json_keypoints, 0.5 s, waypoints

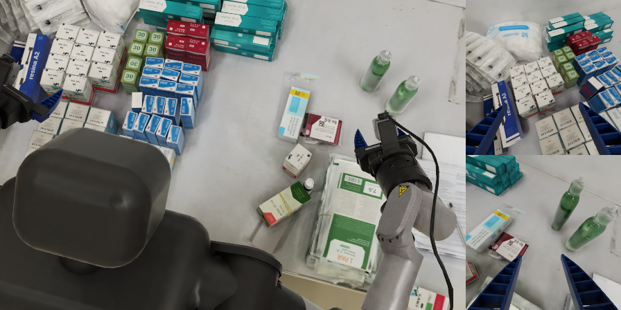R 440 -418 146, 73 29 -62, 47 -87 15, 57. L 339 309 229, 78 -24 -58, -30 -95 -1, 102. Camera -39 -217 1338, 28 7 -96, 25 -97 0
{"right": {"points": [352.1, -453.3, 220.5, 421.6, -384.8, 140.7, 457.9, -452.0, 152.0]}, "left": {"points": [246.1, 337.5, 298.7, 320.9, 250.8, 228.0, 357.8, 367.2, 229.8]}}

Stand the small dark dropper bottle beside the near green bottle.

{"right": {"points": [316.2, -414.2, 235.5, 328.9, -341.9, 134.8, 385.8, -377.9, 138.7]}}
